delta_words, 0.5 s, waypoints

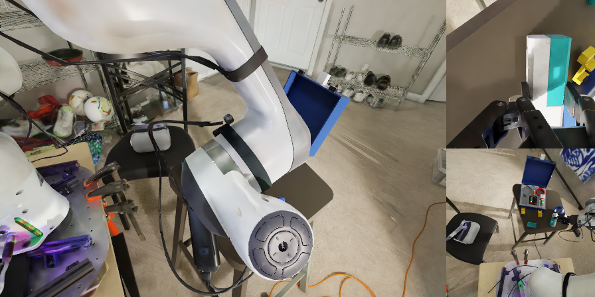R 47 463 335, -5 74 67, -14 -67 73, 40. Camera 441, 2 64 77, 100 -3 0

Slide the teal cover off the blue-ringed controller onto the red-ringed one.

R away 3 tipaway 1 tipleft 1 close 40
